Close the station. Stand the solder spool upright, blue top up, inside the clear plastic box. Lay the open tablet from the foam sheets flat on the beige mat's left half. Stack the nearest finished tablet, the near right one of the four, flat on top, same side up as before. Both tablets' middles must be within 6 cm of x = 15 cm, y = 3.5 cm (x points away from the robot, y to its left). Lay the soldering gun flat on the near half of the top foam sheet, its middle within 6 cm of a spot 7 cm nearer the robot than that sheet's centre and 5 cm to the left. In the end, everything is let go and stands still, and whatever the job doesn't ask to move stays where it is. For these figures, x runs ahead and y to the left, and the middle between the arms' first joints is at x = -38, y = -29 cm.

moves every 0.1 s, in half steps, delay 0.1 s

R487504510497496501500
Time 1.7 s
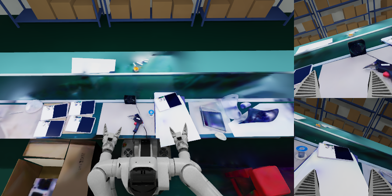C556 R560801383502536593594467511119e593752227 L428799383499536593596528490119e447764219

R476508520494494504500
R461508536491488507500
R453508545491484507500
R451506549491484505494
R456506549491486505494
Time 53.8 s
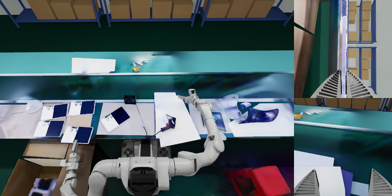C556 R589817470484565575598500521119e601769327 L342840366487508599499400508010e399776241

L502504496
L501504498
L501502498
L503502499
hold
L501490498502500501491
L501476498
L506452500506500500491
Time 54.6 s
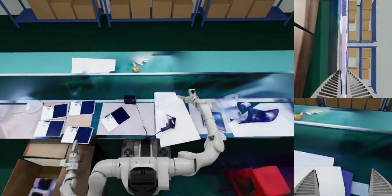C556 R589817470484565575598500521119e601769327 L342839365488509599500400509010e399775240

L509428504511500500491
L517424507513498501492
L526430506511498500492
L514454504508498501492
L498476499
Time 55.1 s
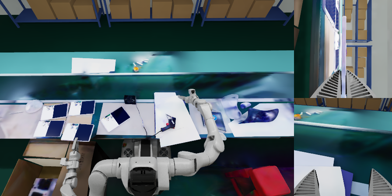C556 R589817470484565575598500521119e601769327 L347827367489504599500400504010e404774235

L491486501
L491488501
L493488501
L493488501
L494490500
L496492500
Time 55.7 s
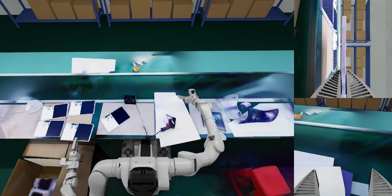C556 R589817470484565575598500521119e601769327 L347825366488502599500400502010e405774234

L497494501
L497496501
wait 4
L525498513
L547498526
L587500545499500497492
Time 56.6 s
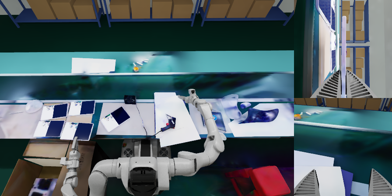C556 R589817470484565575598500521119e601769327 L349824368487501599501400501010e407775234

L611502557
L623498563498498499492
L619496563
L616492564498498499492
L615494563
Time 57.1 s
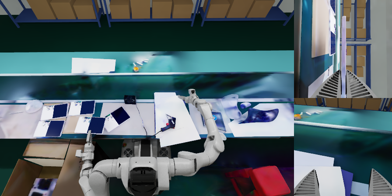C556 R589817470484565575598500521119e601769327 L376824383487503599500400503010e423781233

L615492563498496499492
L614492565
L614490565e525516519
L614492565500496500492e510518522
L590508549492498503492
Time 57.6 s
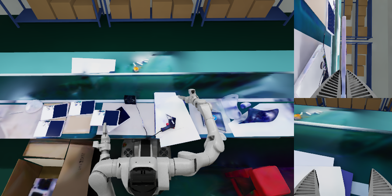C556 R589817470484565575598500521119e601769327 L407822400485504599498400504010e437786237

L568516539489498500492
L537532524484498498492e489512515
L515546511477500497492e464506509
L499538502483500499492
L506522502492502499492
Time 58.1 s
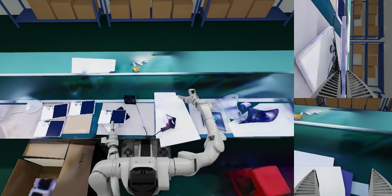C556 R589817470484565575598500521119e601769327 L418831406484518597497402518010e436789241

L507508503482502497537e473500502
L506500500469502496537e468502504
L507490494471500497540
L507490488477500497522
L506496492489500500512e489498500
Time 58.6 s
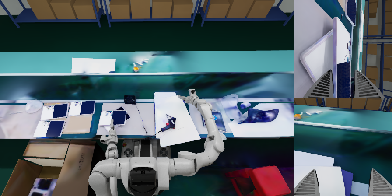C556 R589817470484565575598500521119e601769327 L419832405485537592494407536055e432789242

L503496497e487498499
L503502497
L505504498
L505502498
L505502498
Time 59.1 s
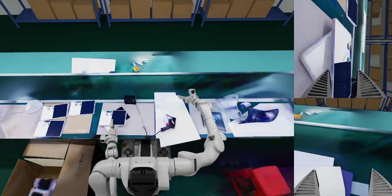C556 R589817470484565575598500521119e601769327 L419831405485539591494408539062e430789242

L503502499
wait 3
L503500488
L504500476
L505502463
L505502457
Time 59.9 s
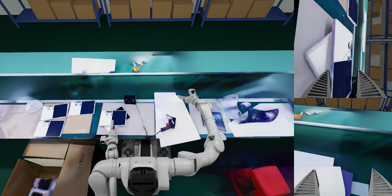C556 R589817470484565575598500521119e601769327 L420831402485539591494408539062e430787239

L505484457498500499506e493466460
L503464458500498500506e489462459
L504442460503498499512
L504432460503500499509
L502442468502500501509
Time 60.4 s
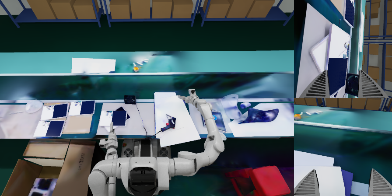C556 R589817470484565575598500521119e601769327 L421822392485538591494407537073e430779230

L504458476502500501506
L502482486
L499496493
hold
hold
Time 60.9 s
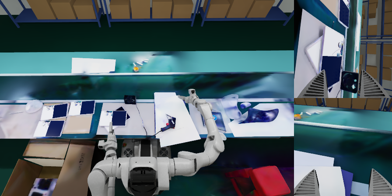C556 R589817470484565575598500521119e601769327 L422815388485537592494407536080e430774225

hold
hold
hold
hold
hold
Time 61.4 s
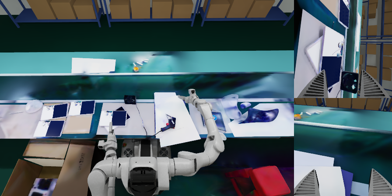C556 R589817470484565575598500521119e601769327 L422815388485537592494407536080e430774225

hold
hold
hold
hold
hold
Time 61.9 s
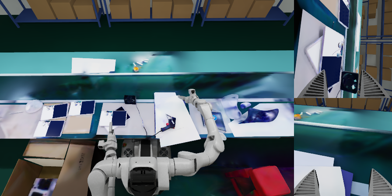C556 R589817470484565575598500521119e601769327 L422815388485537592494407536080e430774225

done
